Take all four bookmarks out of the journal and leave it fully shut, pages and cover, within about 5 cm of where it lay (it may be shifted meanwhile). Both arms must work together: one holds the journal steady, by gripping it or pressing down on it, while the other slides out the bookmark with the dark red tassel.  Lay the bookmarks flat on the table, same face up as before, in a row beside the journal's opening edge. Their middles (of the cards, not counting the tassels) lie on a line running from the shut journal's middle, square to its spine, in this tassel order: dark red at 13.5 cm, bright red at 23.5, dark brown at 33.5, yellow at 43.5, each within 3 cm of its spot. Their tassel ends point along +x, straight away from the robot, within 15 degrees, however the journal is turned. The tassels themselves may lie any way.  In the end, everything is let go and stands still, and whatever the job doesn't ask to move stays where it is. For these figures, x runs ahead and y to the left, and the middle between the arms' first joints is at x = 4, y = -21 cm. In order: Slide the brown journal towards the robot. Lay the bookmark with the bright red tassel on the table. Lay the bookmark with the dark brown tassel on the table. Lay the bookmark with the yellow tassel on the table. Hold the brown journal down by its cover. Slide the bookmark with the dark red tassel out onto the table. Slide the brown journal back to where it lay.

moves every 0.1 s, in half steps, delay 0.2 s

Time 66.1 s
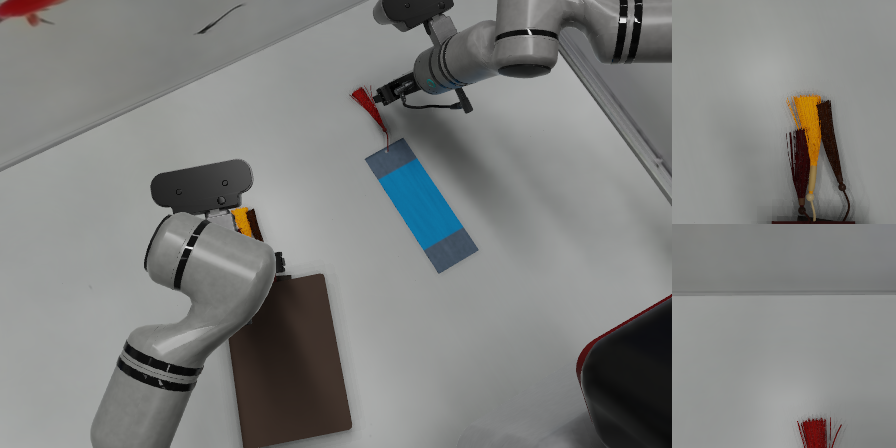C574 R521687358470590532582507556019e596599324 L474686290496598518598500520021e458613227

R528484503500500496500 L504506505
R527486502 L504506505
R522486502500500496500 L503504502
R523488505 L503504502
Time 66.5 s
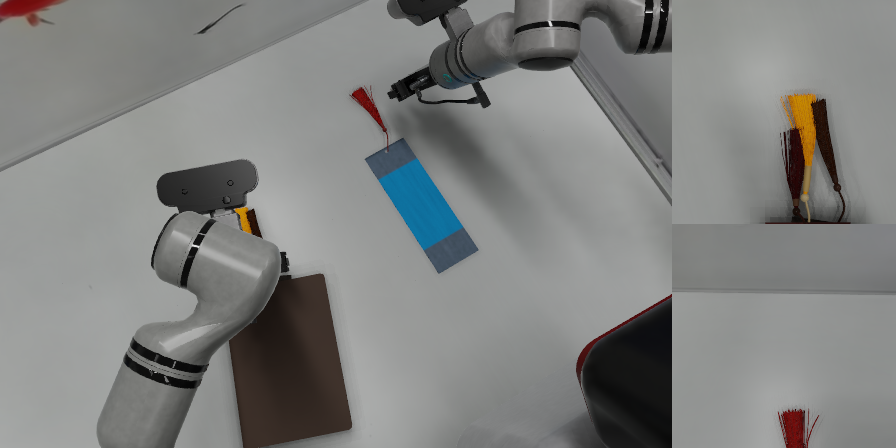C574 R526684358472590533582505557019e599596325 L475687290496598518598500520021e459614227

R518488502 L502504504
R513492501 L502504504
R512494503499502497500 L502502504
R512492503 L505504503
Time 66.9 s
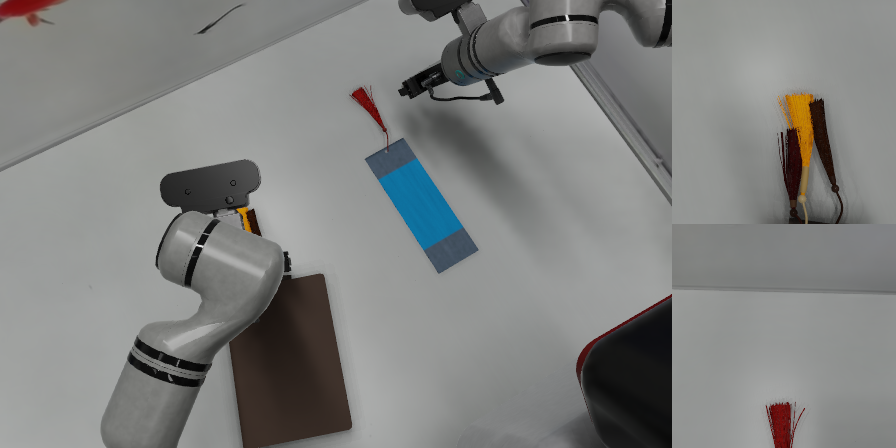C574 R530682358474591533583503556019e602594326 L475688290497598518598500520021e459614227

R513490501501500498500 L503504502
R512492503 L503504502
R512494503499500497500 L502504504
R512494503 L502504504
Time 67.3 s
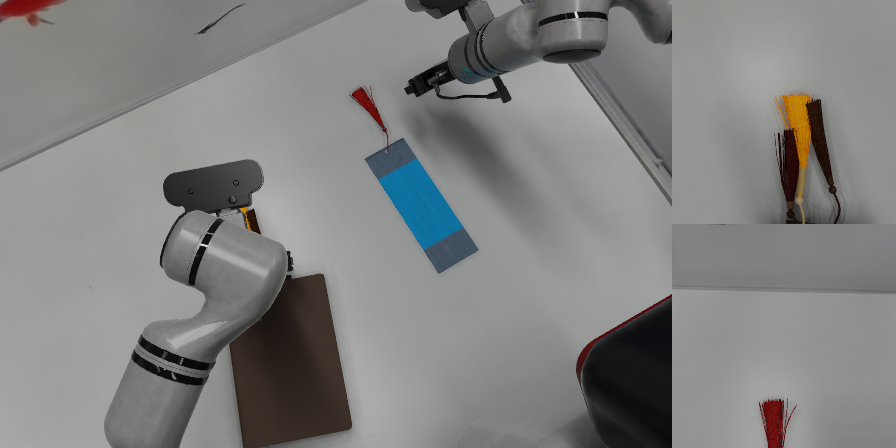C574 R531681358474591534583503556019e603593327 L476688291496598518598500520021e459614228

R509494501 L502502504
R509494501501500498500
R512494500 L503502502498500499500
R511494502 L503504502
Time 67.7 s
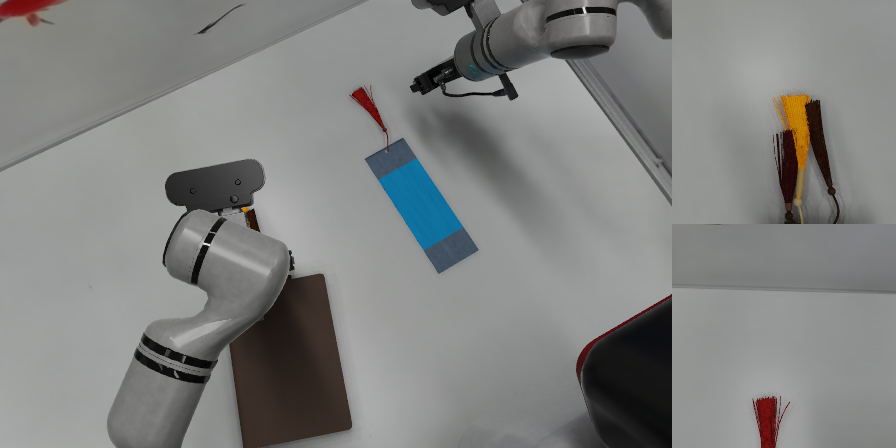C574 R533679357475591534583502556019e605592327 L476689291497598518598500520021e460615228

R512496503499500497500 L503504502
R512496503 L503502502
R511494502 L503502502
R509494501501500498500 L503504502
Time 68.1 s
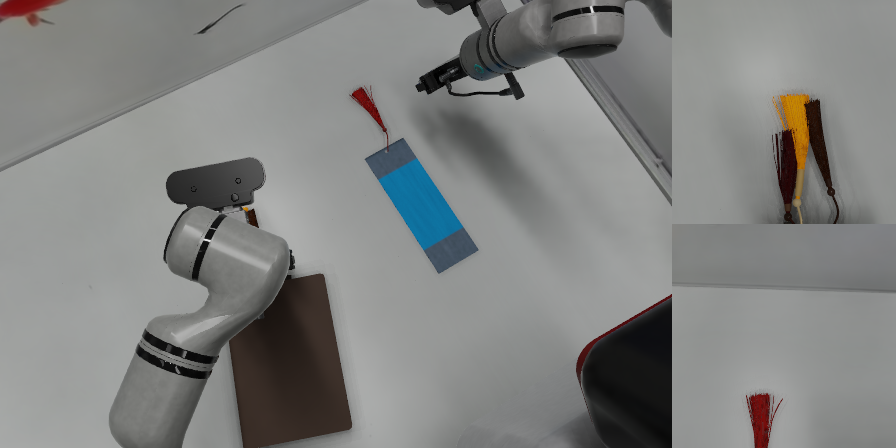C574 R535679357476591534583501556019e605591327 L476689291497598517598500520021e460615229

R509496501 L503504502
R506498501
R505500503
R503500502
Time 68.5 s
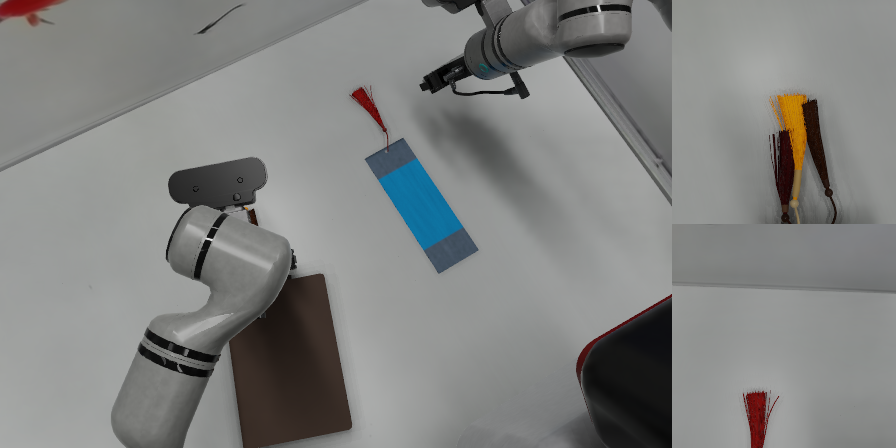C574 R536677357477591534583500556019e606590327 L477689291497598517598499520021e460615229

hold
hold
hold
hold
hold
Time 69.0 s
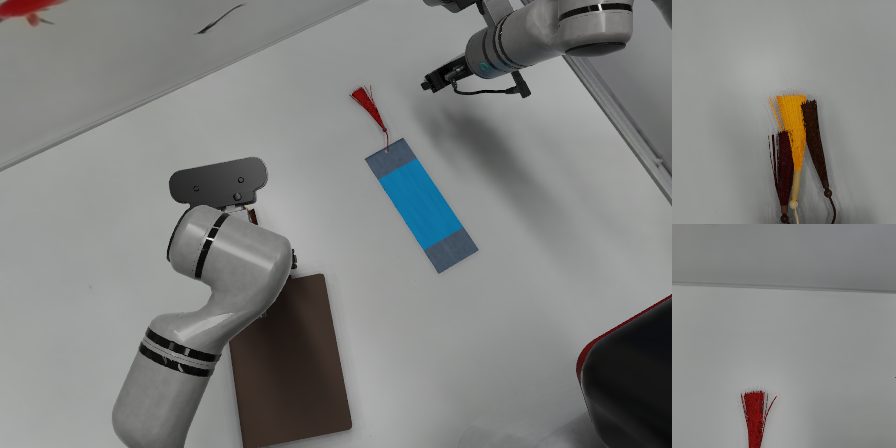C574 R536678357477591534583500556019e606590327 L477690291497598517598499520021e460615229

hold
L499506509499494502500
L498514518497488501500
L501516522498488499500
L502514520498488499500
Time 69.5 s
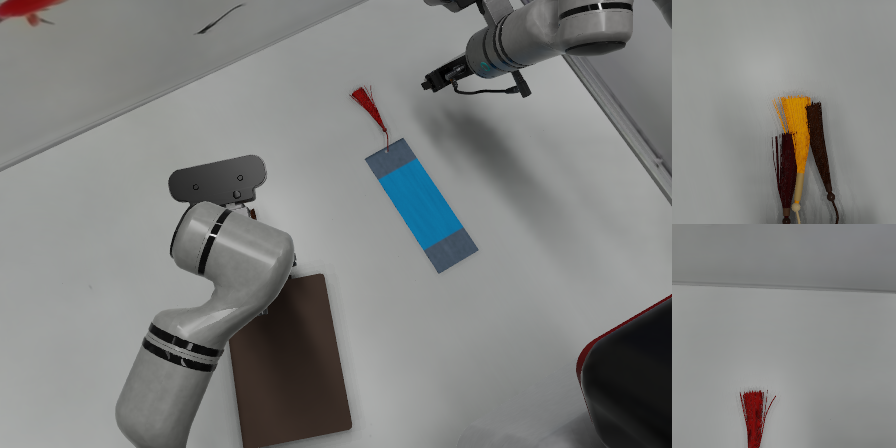C574 R536678358477591534583500556019e606590327 L476691293496599516597500525021e461615231

L503510514498492499500
L503508514500494500500
L502510513500492500500
L502512513498492499500
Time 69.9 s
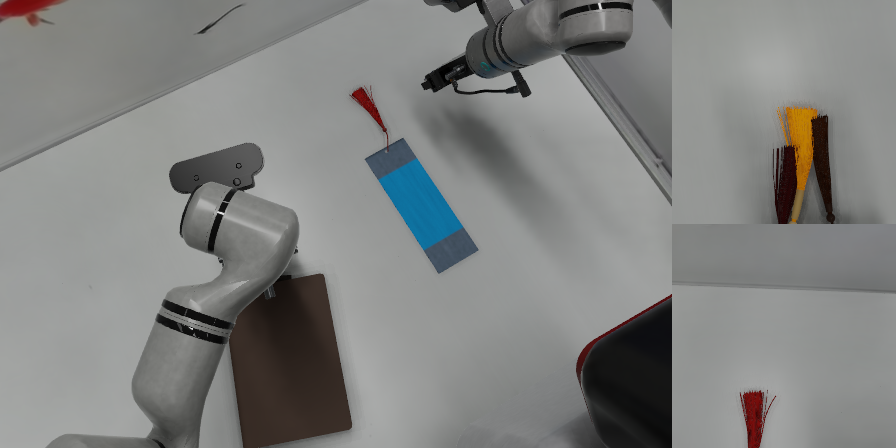C574 R536678358477591534583500556019e606590327 L476693296495599515595500532021e464616235

L500510512498494499500
L500508512500494500500
L500508512500494500500
L501508510498494499500
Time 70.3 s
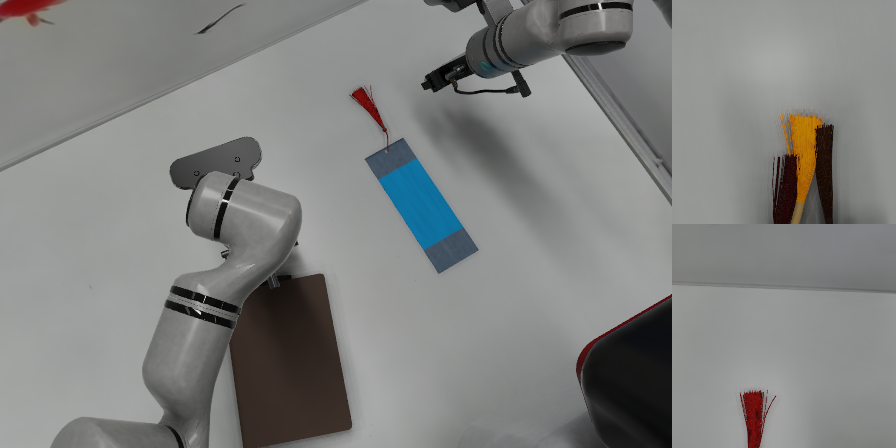C574 R536678358477591534583500556019e606590327 L476696299494599514593500537021e466616237

L502506508
L503502507
L501504506
L500506504
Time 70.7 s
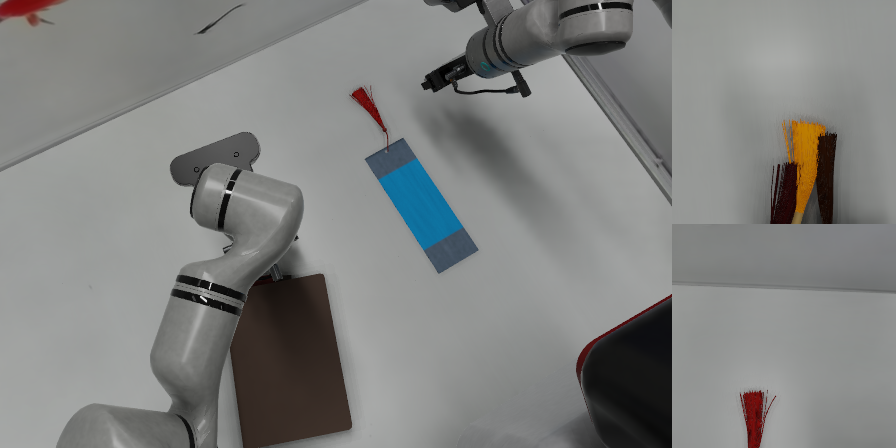C574 R536678358477591534583500556019e606590327 L476697300494599513592500539021e467617239

L501508503500498500500
L499510502
L499510502
L501508503
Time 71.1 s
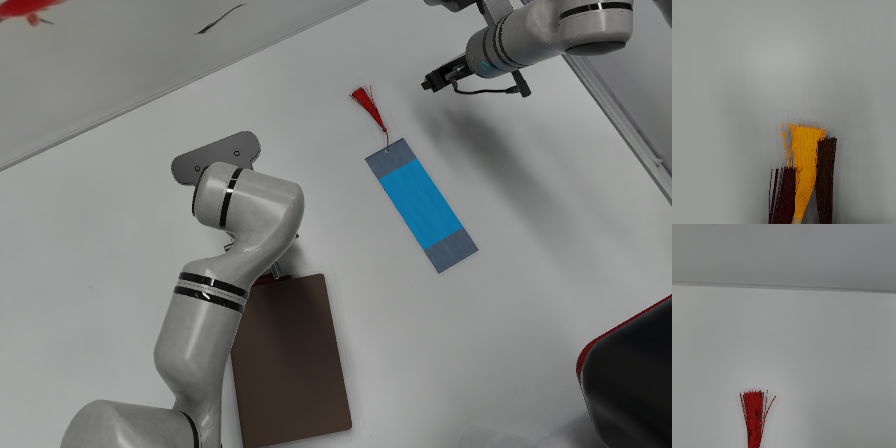C574 R536678358477591534583500556019e606590327 L476699301494599513592500540021e468617239

L501508503
L500510504
L498510503
L501504503
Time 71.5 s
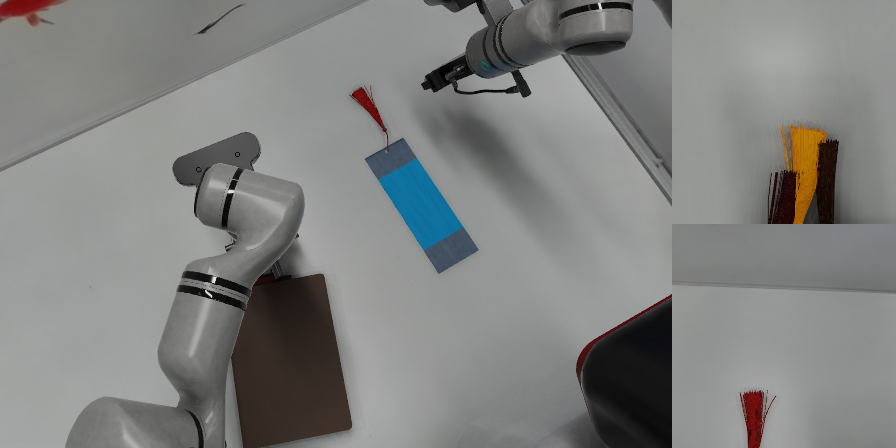C574 R536678358477591534583500556019e606590327 L476700301494599513592500540021e469617240

hold
hold
hold
hold
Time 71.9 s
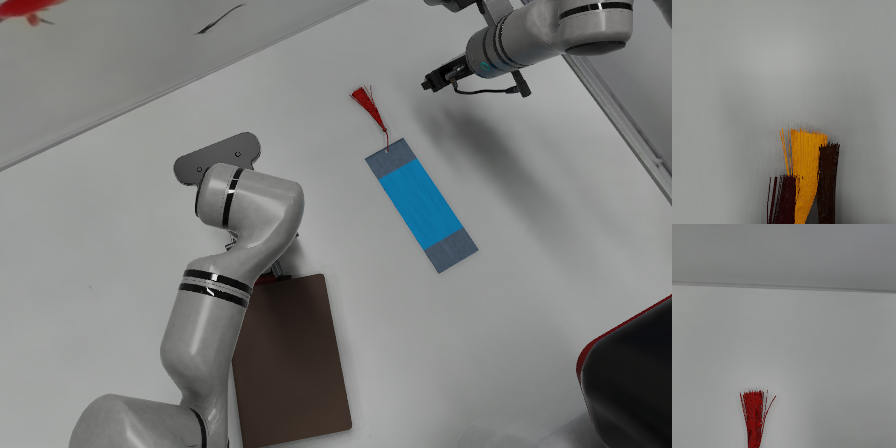C574 R536678358477591534583500556019e606590327 L476701302494599513592500540021e469618240

L501502498500498500500
L501504498
L501506498
L499508497
L499508497
L498506499
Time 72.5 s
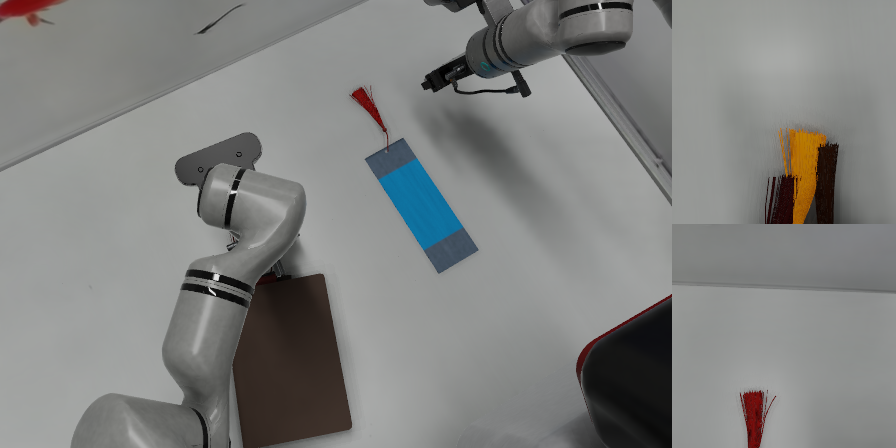C574 R536678358477591534583500556019e606590327 L476702302494599513591500541021e469618240

L498506499
L498506499
L501508498
L500500500
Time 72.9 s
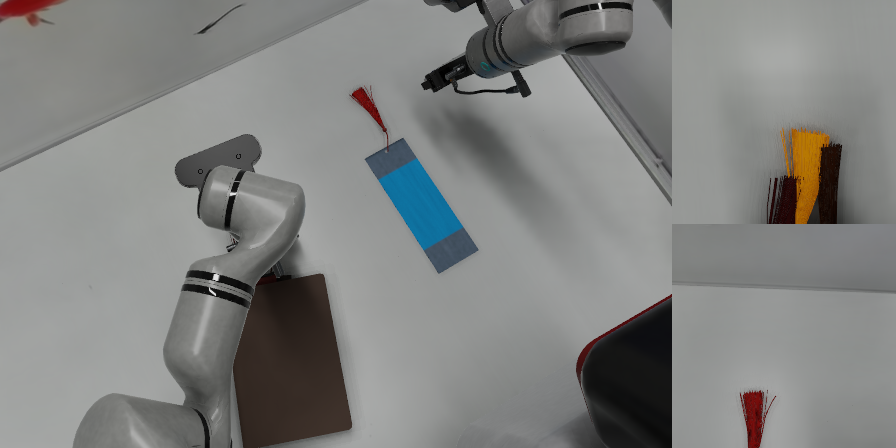C574 R536678358477591534583500556019e606590327 L476703302494599513591500541021e469618240

hold
L501498498
hold
L500498500
L500496500
L494496510
L490496520
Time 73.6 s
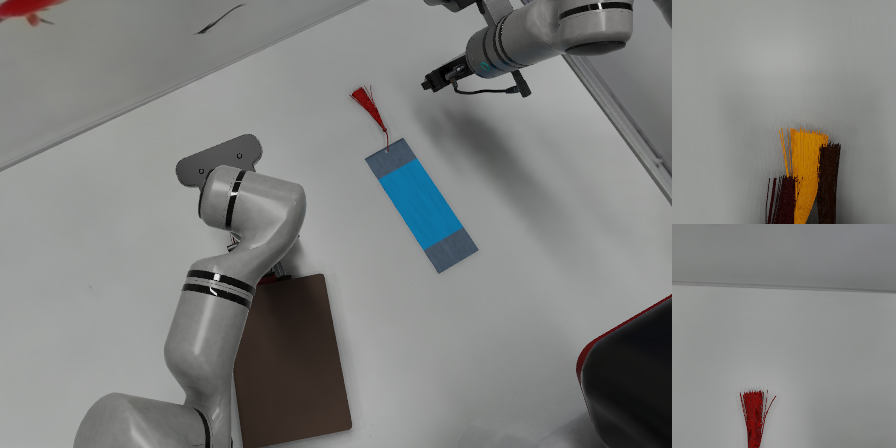C574 R536678358477591534583500556019e606590327 L476702302494599513591500541021e470618241

L490496524
L495498523
L495498520
L497498517
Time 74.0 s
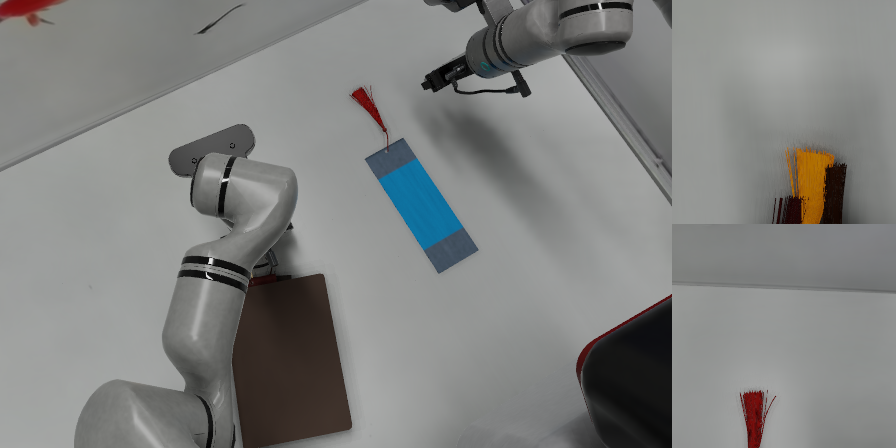C574 R536678358477591534583500556019e606590327 L473702306494599512591501541021e471616244

L496498514
L496500514
L496500514
L497500512
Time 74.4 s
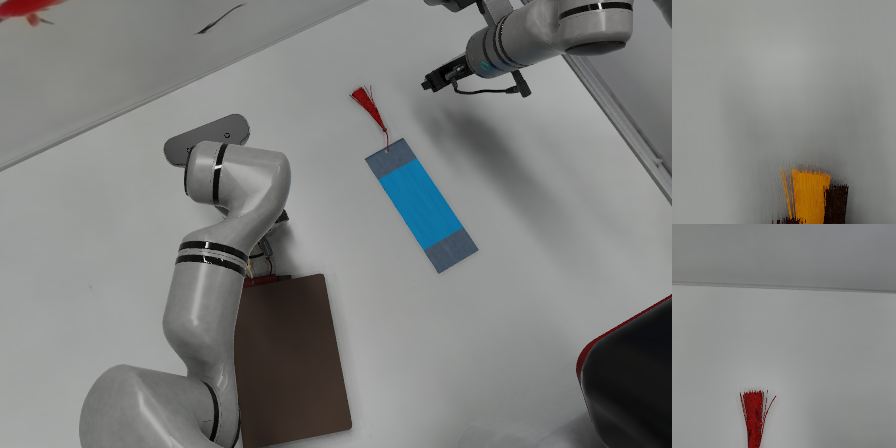C574 R536678358477591534583500556019e606590327 L472702308494599512591501541021e472615246

L497500512
L498500511
L498498511
L498498511
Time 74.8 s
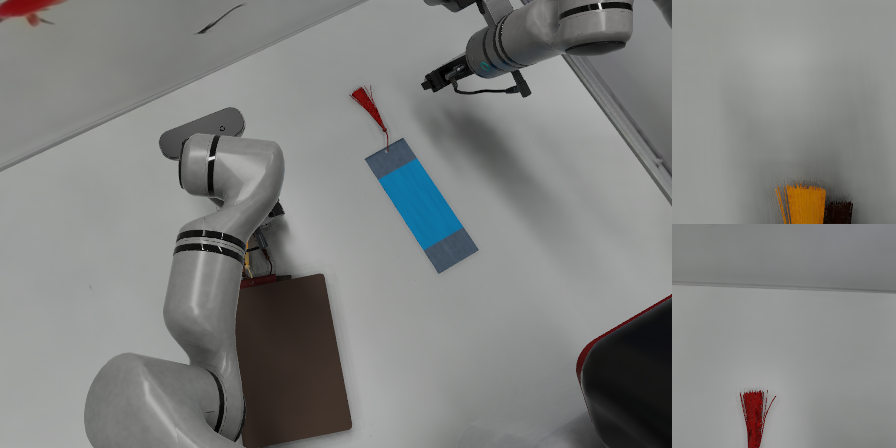C574 R536678358477591534583500556019e606590327 L471702310494599512591501541021e473614248

L498500511
L498500511
L498500511
L499498509
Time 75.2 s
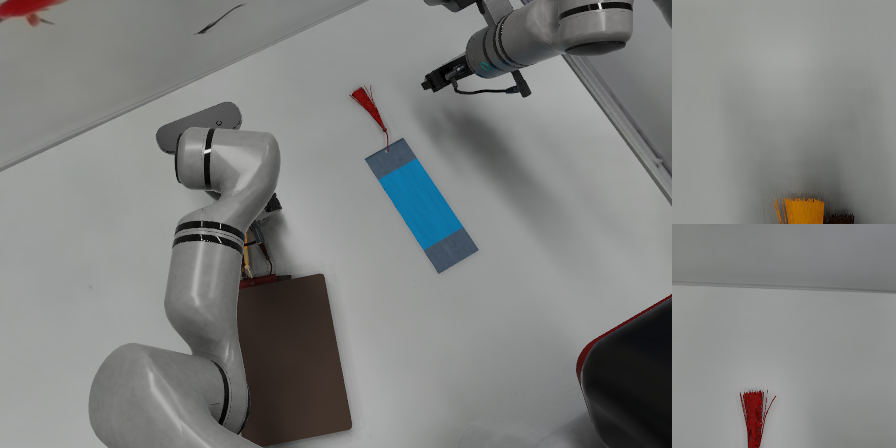C574 R536678358477591534583500556019e606590327 L469702312494599512591501541021e474613250

L501502506501500498488
L502508504501500498488
L502508501500500500482
L504504500500500500489
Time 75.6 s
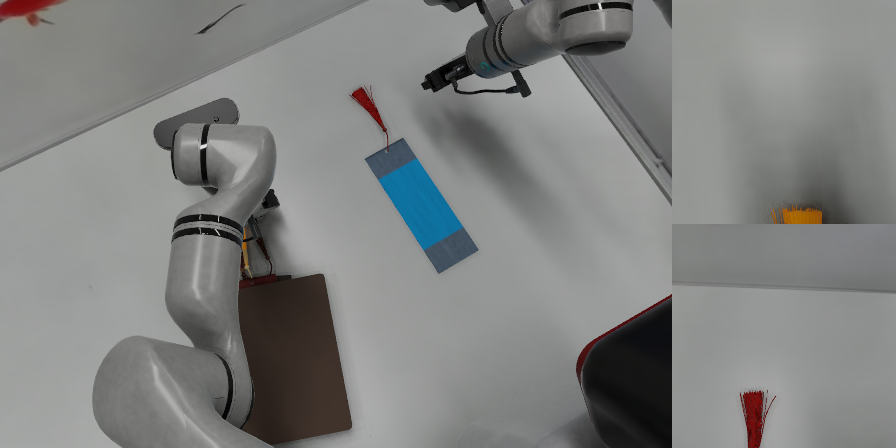C574 R536678358477591534583500556019e606590327 L469703313494599513591500541011e474612251

L502502501500500500493
L502502501500500500494
L502502501500500500494
hold
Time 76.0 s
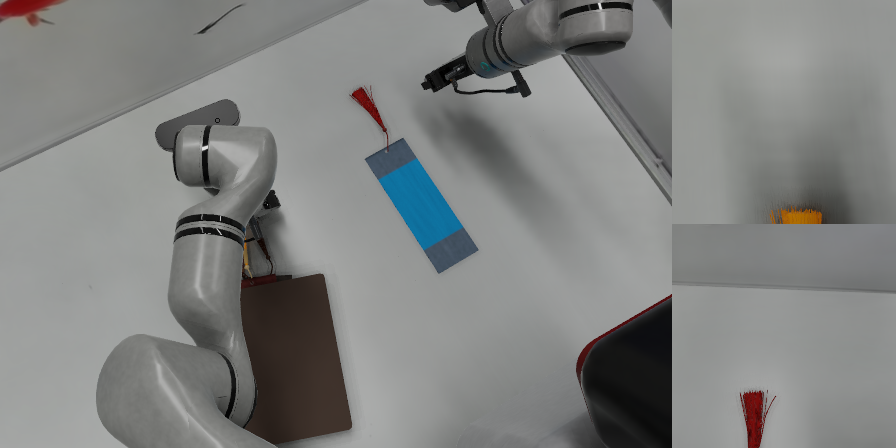C574 R536678358477591534583500556019e606590327 L469703313494599513591500541007e475613251

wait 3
L500498500504500500494
L500494500508500502494
L506496501
L515500502
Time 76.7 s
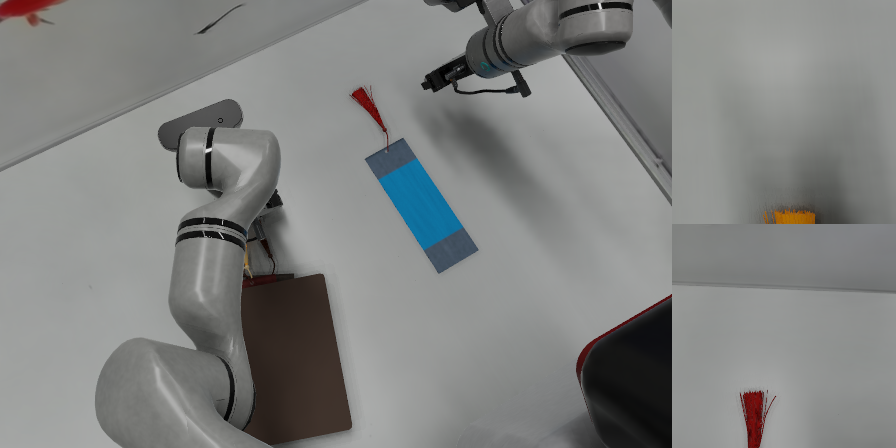C574 R536678358477591534583500556019e606590327 L470702314493598516591500541007e474613250

L527500505
L522498506
L520498505500498500494
L522498506500492500494
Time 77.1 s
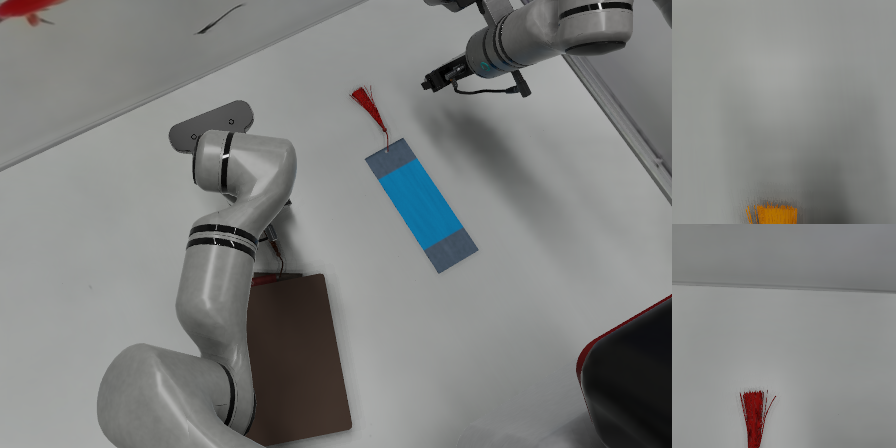C574 R536678358477591534583500556019e606590327 L474702314493598516591499541007e475614249

L531498507500492500494
L523498505
L513498501499486502494
L505496496499472502494
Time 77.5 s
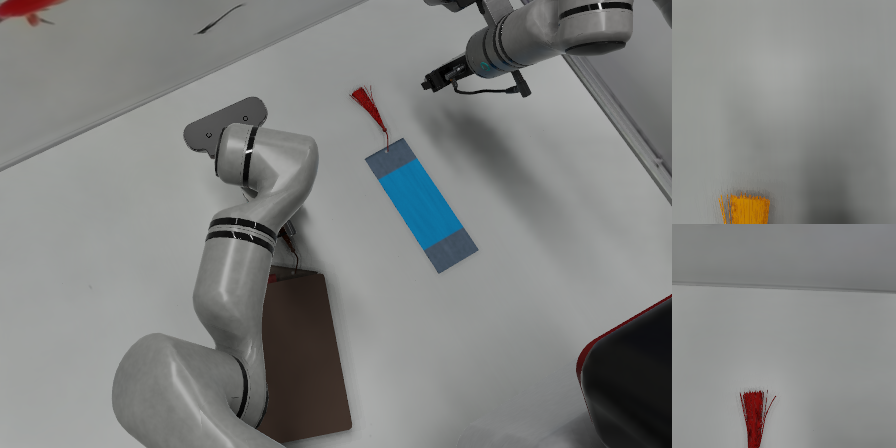C574 R536678358477591534583500556019e606590327 L479702315493598516589499546007e477615251

L505496491500470500494
L504496490500468500494
L505498489500468500494
L507498488499470502494
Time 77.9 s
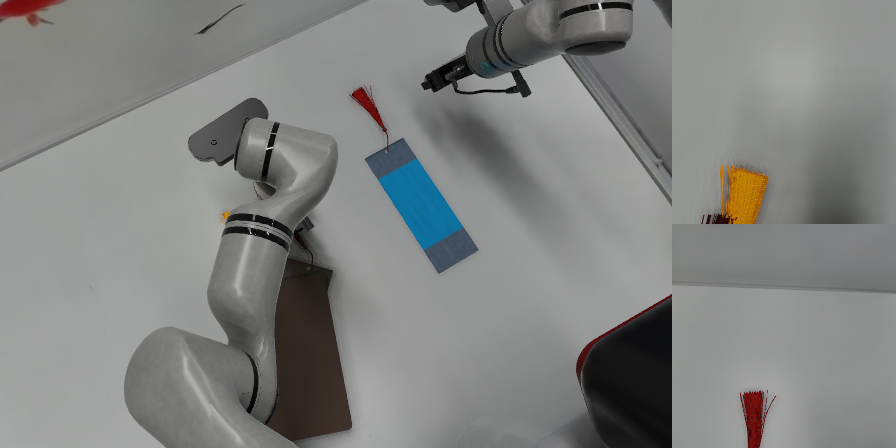C574 R536678358477591534583500556019e606590327 L480702314489598514576499565007e479615252

L508498486500470500494
L508496486500468500494
L504498490500482500494
hold
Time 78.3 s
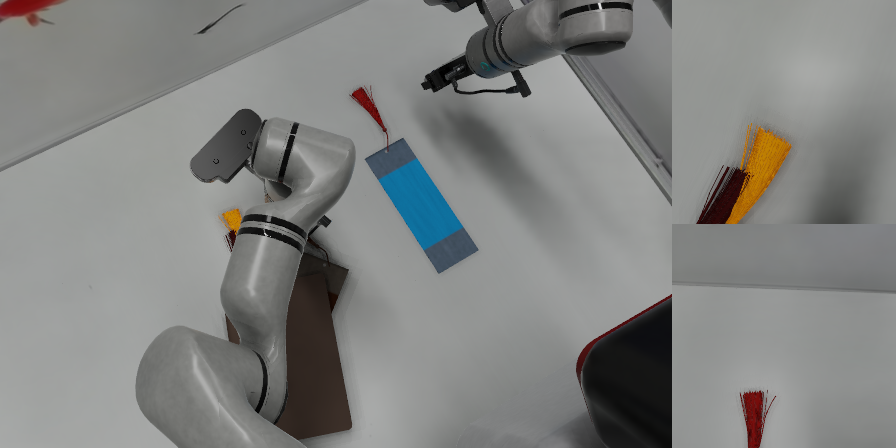C574 R536678358477591534583500556019e606590327 L481701312486598511558499581007e480617252

L498496499500500500515
L498492499499500502515
L495466497499500502512
L492444498500502500500
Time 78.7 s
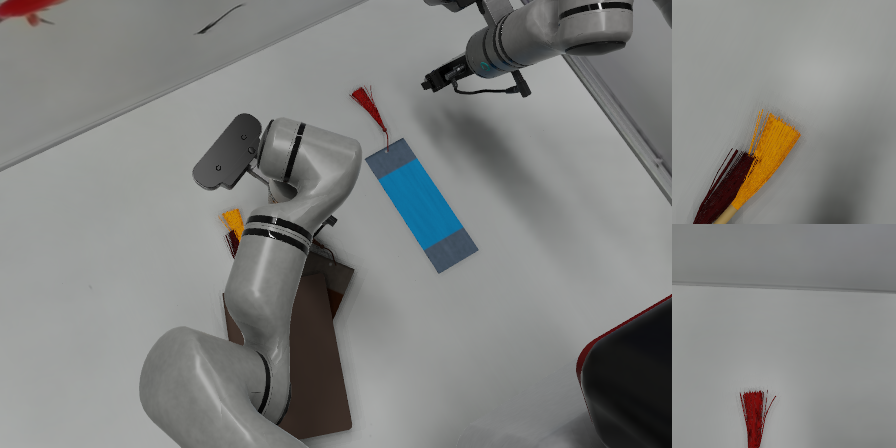C574 R536678358477591534583500556019e606590327 L482701311486599510557500582018e480616251

L464436482502516501500
L439438462503528502500e423476453
L419444448501528503500e415474436
L418446447501528503500
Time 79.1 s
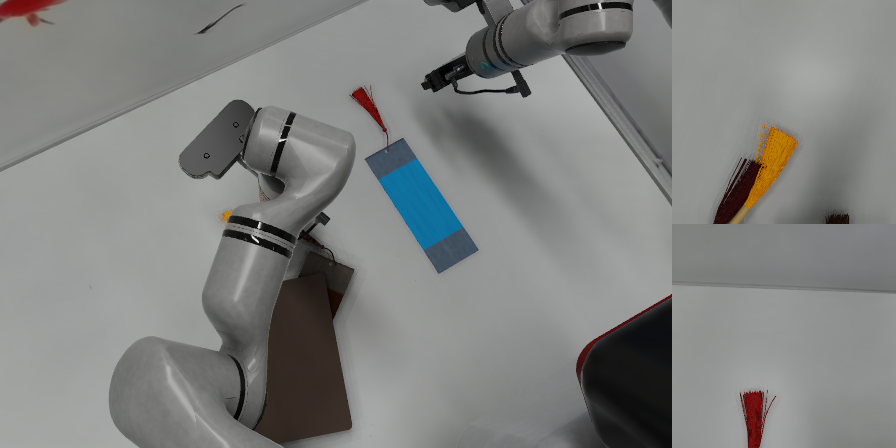C574 R536678358477591534583500556019e606590327 L477689308487598514567499574020e473613247

L423446450503528502500
L423446446502530504500
L421446445502530504500
L422446447503528502500
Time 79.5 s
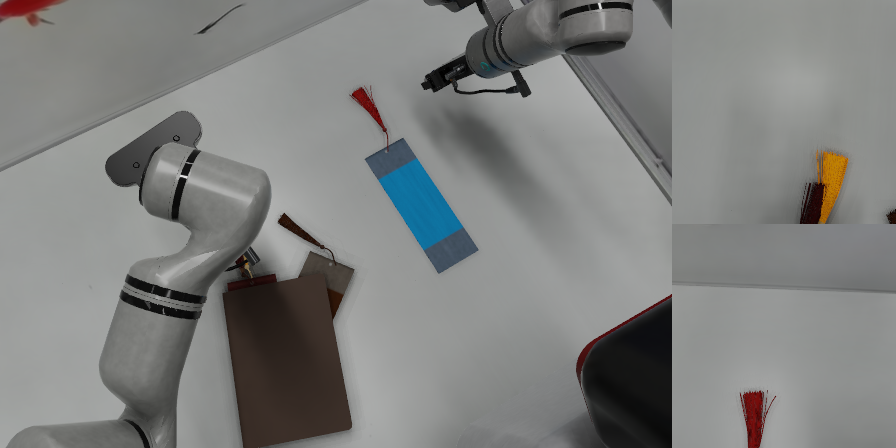C574 R536678358477591534583500556019e606590327 L463678298489598518583499556020e459608234

L424446448502528501500
L425444449501530503500
L429446451502528504500
L429448451503526502500
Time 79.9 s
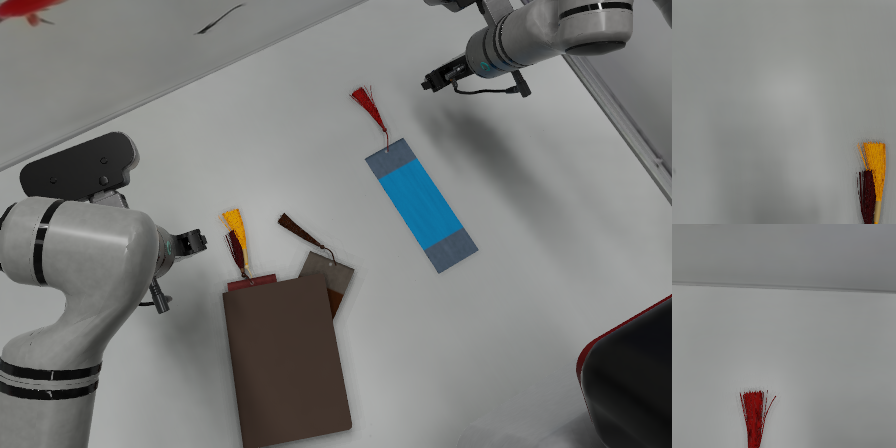C574 R536678358477591534583500556019e606590327 L449667289493597522594499533020e451600221

L458470469502512501500
L482490487
hold
hold
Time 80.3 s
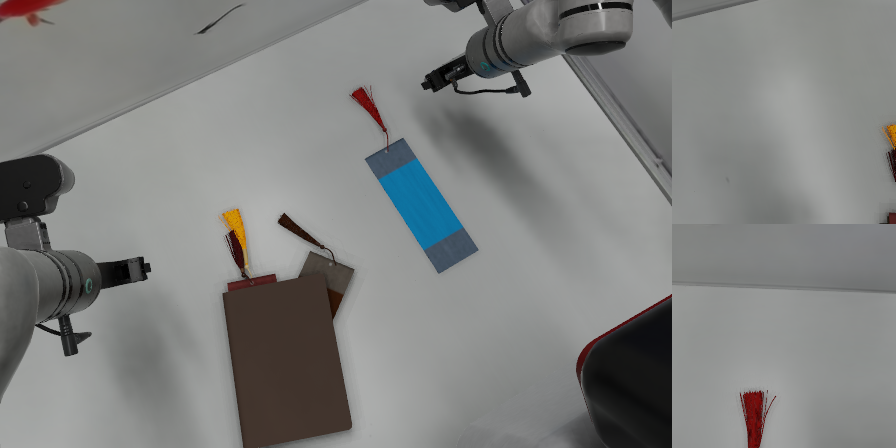C574 R536678358477591534583500556019e606590327 L440661283494597524597500523020e448595213

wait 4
R486504492500496500500e489502498
R451510465499492502500e463510496
R405520422498484503500e427520485
R371526381498474503500e399528473
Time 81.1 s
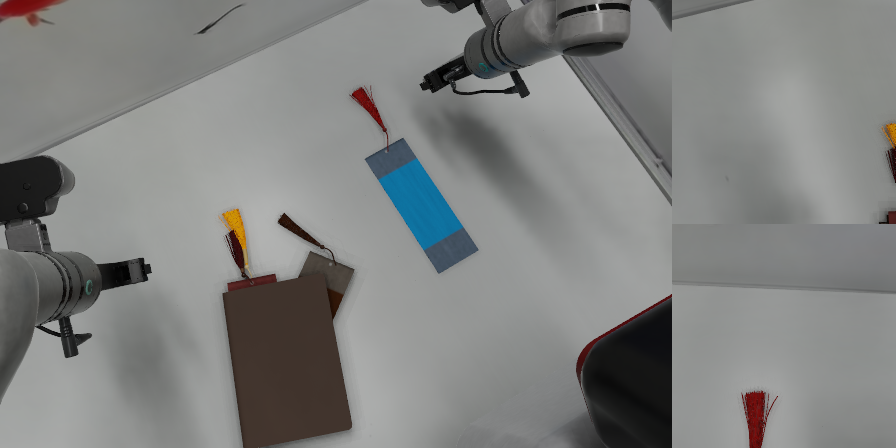C574 R533678356476591534582500557019e601591326 L440661282494597524597500523020e448595213

R363532349499470502500e383530458
R370536330500468500500e379530442
R388536323501466498500e388528431
R416534335501468498500e408524429
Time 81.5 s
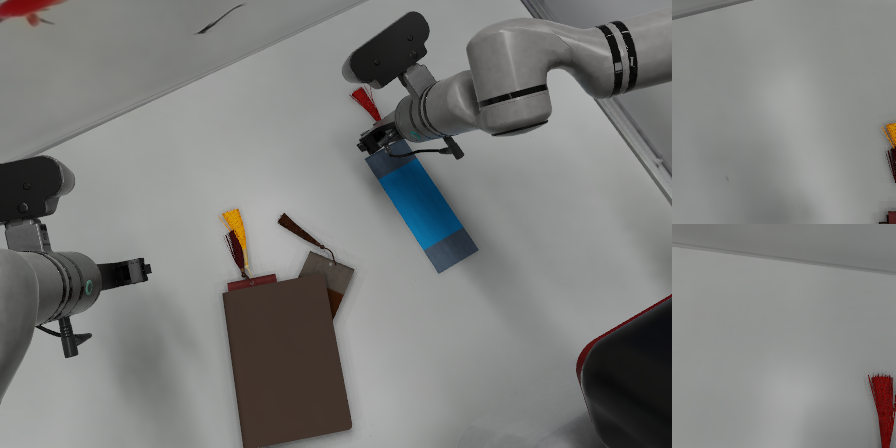C574 R507684329469591529571502571019e583596319 L440661282494597524597500523020e448595213

R446528366503476499500e433518440
R472518417503484499500e460512459
R489508465501492498500e483506482
R499504494
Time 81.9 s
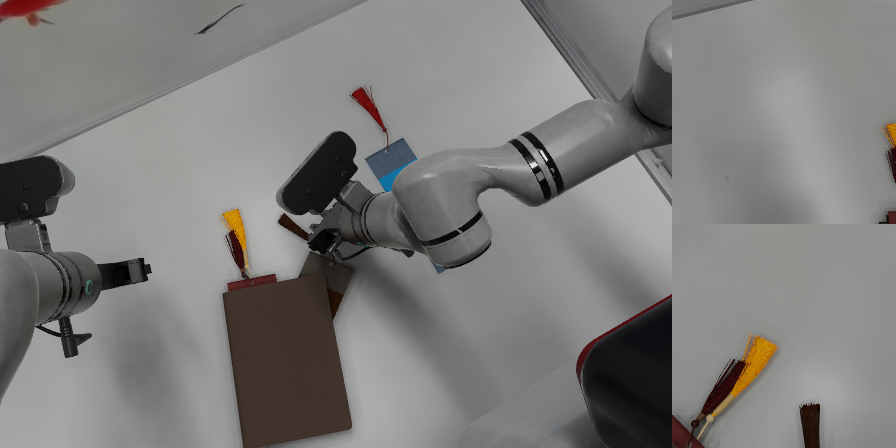C574 R495689303465591524557500582019e569600309 L440661282494597524597500523020e448595213

hold
hold
hold
R484510507
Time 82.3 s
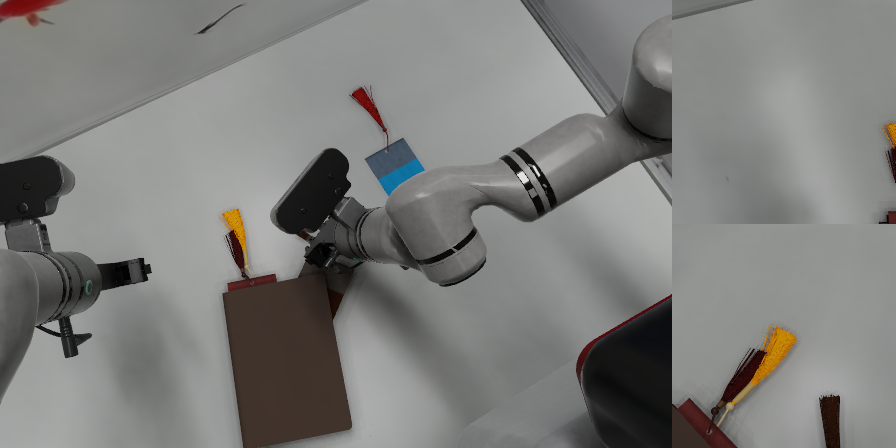C574 R494690302465591524557500582019e567601307 L440661282494597524597500523020e448595213

R471520517
R462522519499498502500
R462524516
R477514507
R482516503
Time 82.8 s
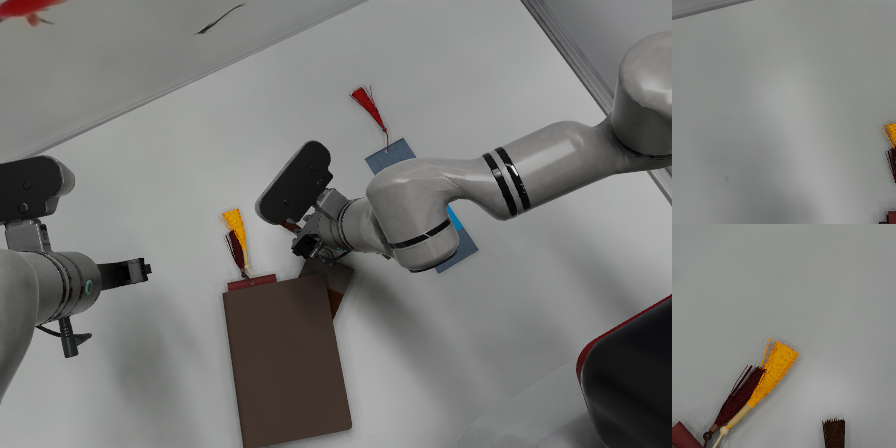C574 R488694308465591524556500583019e564602303 L440661282494597524597500523020e448595213

R479518508500498500500e481498477
R481518507e481496477
R486516501
R493518500
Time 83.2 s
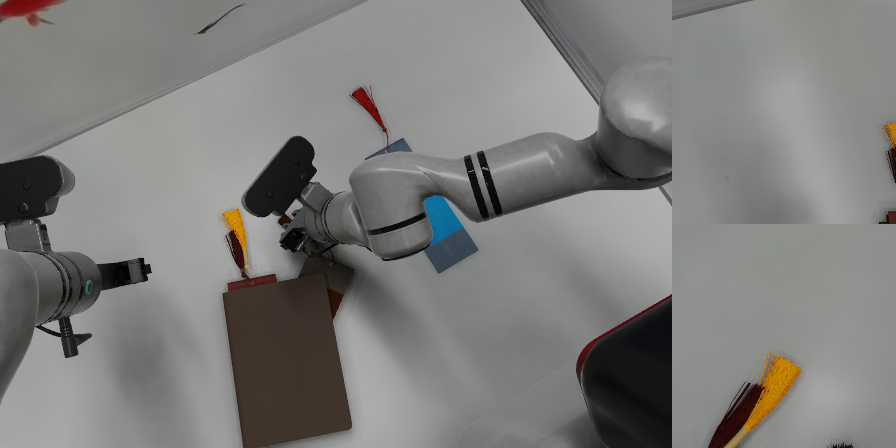C574 R484698309465591524556500583019e561603299 L440661282494597524597500523020e448595213

R496516500
R497514498
R497510498
R498510496
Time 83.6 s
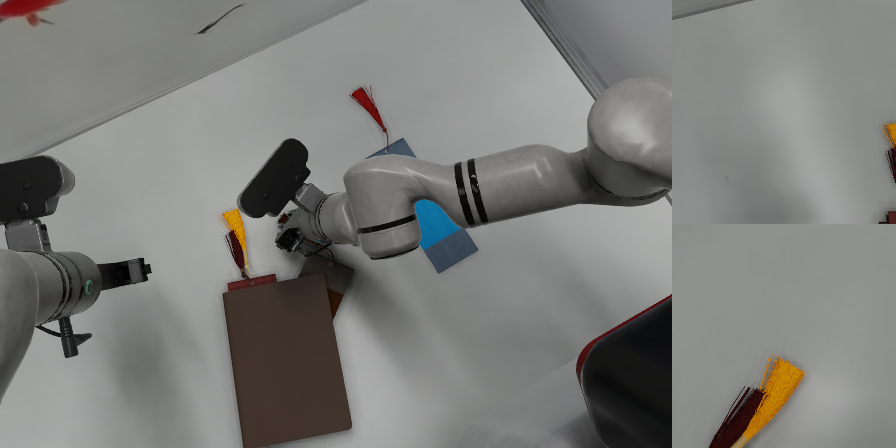C574 R483701310465591524556499583019e560605296 L440661282494597524597500523020e448595213

R497510498
R498508496500498500490e493494496
R499504497500498500490e494490499
R498500496499500502484
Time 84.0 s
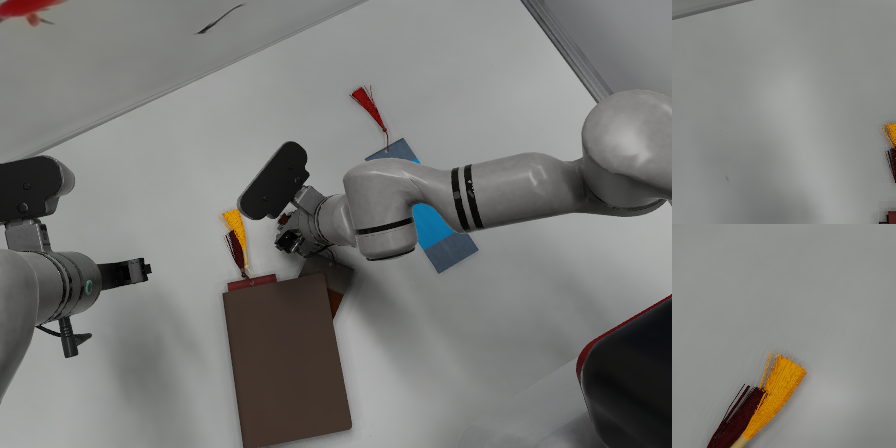C574 R483702310465591524555499583016e560605295 L440661282494597524597500523020e448595213

R497500501499500502489
R499502502500500500494
R501502503500502500494
R499500497500500500495
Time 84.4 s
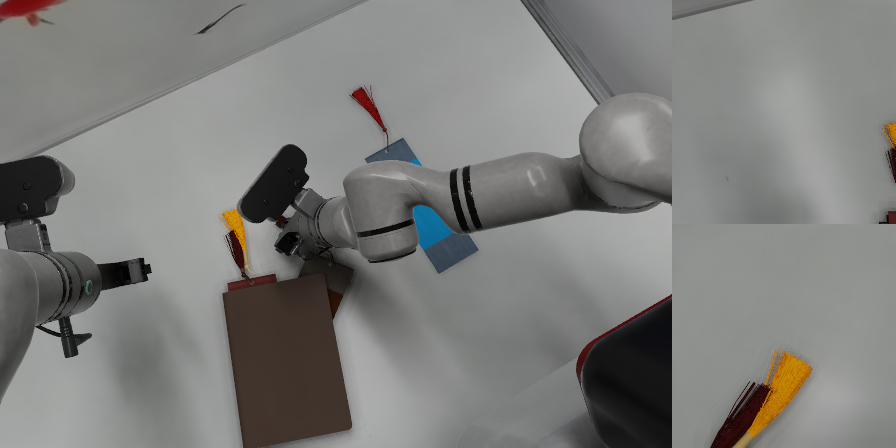C574 R483702310465590524555500583006e559604295 L440661282494597524597500523020e448595213

hold
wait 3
R500498500502500504495
R500494500505500508495
R524494517502512504495
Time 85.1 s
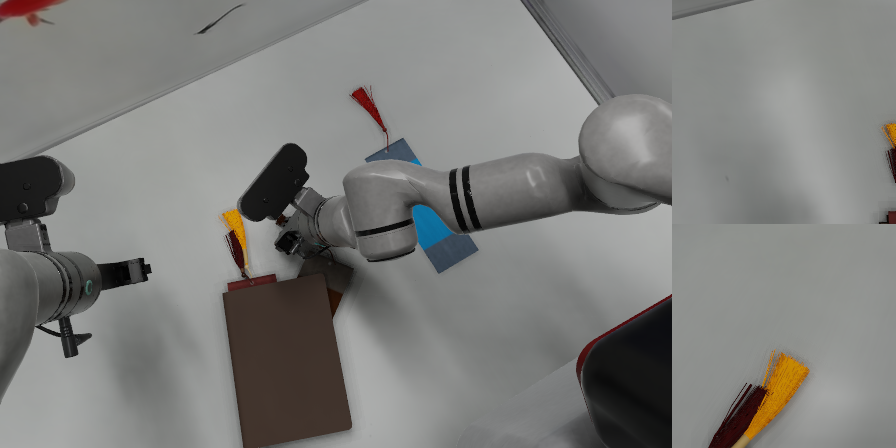C574 R483702309464590524556500583006e560604296 L440661282494597524597500523020e448595213

R547492534502528501495
R560492547503534499495
R563492543503534499495
R539496529500522500495
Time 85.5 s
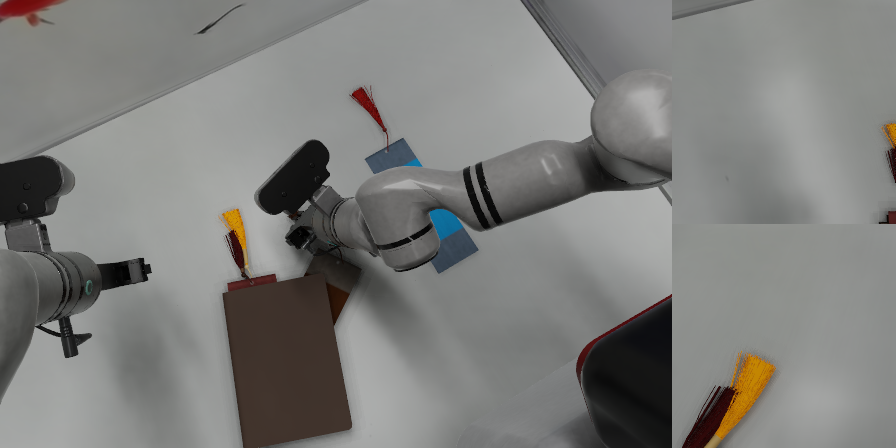C574 R490701314467589531568500573006e562602300 L440661282494597524597500523020e448595213

R540496527500520500495
R555494529500530500495
R543496526503522499495
R541496525502522501495e523512516
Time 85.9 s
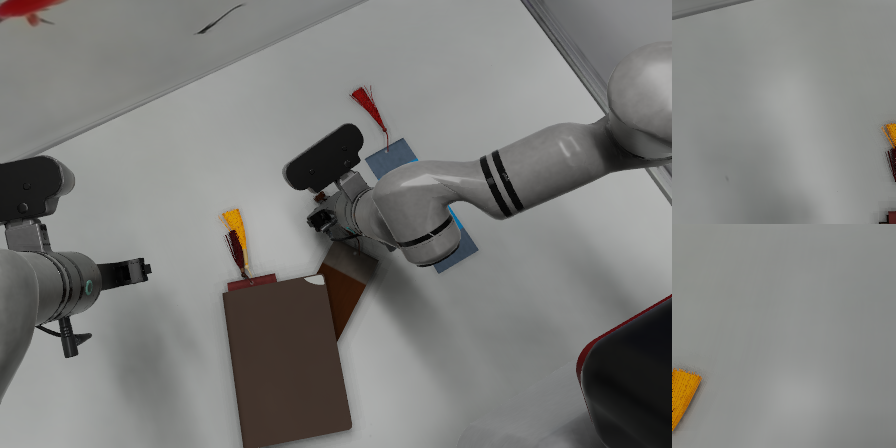C574 R500700319474589536581500559006e566602305 L440661282494597524597500523020e448595213

R556494527499532502495e529512522
R545498526500524500495
R543496522502522501495
R557494521502530501495
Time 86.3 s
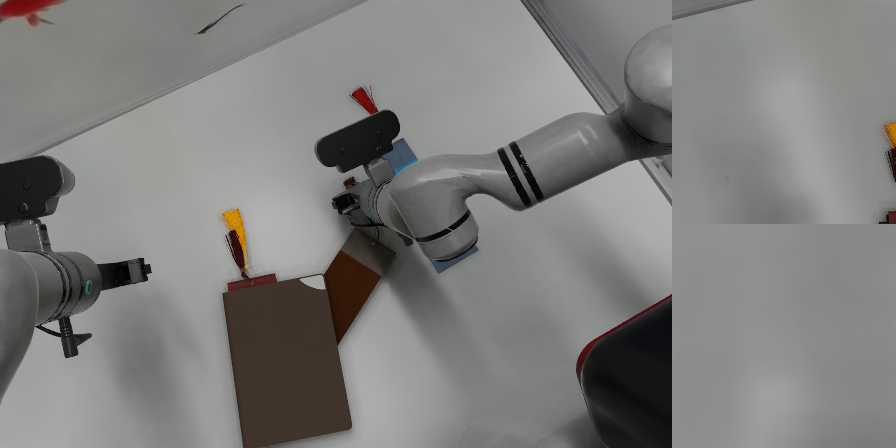C574 R509699324481589541589499545006e569602308 L440661282494597524597500523020e448595213

R543496522501522498495
R543494522500522500495
R557494521501532503495
R547496519502522501495
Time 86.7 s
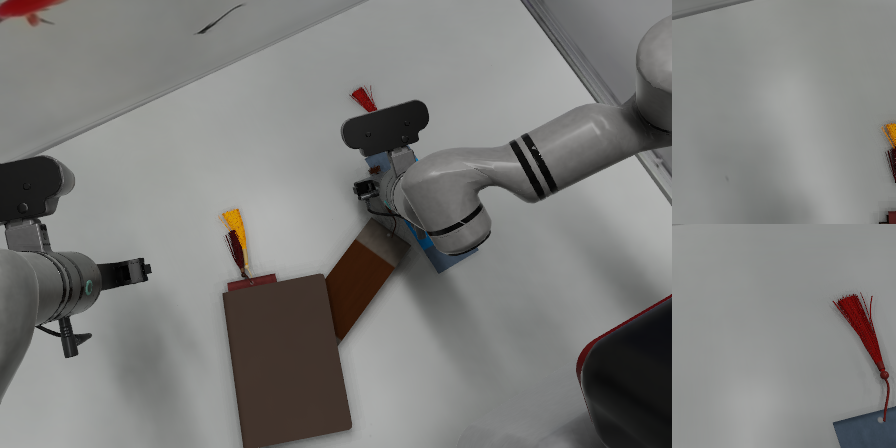C574 R518698327488589543596499529006e572602311 L440661282494597524597500523020e448595213

R544496516500522500495
R558494520500532500495
R544496516502522501495e523510512
R541484514496520502495e531502519
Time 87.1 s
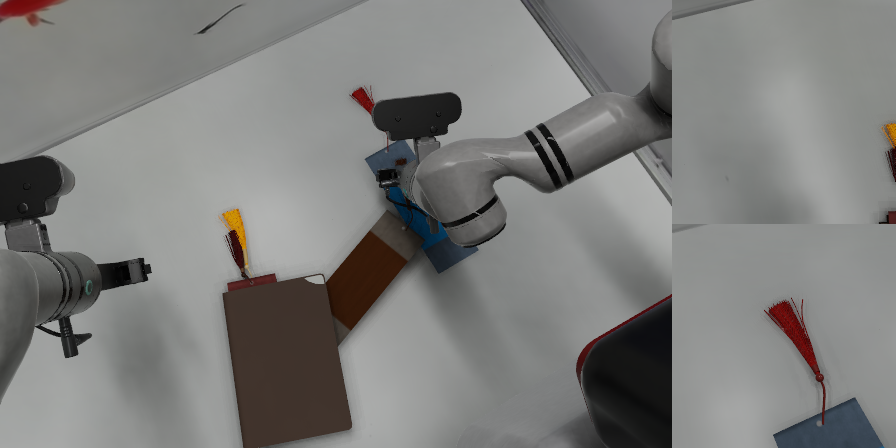C574 R529697331497589545600499509006e576602314 L440661282494597524597500523020e448595213

R553474514491528504495
R543444515480522502495
R518424502468510502495
R498408487468506506495
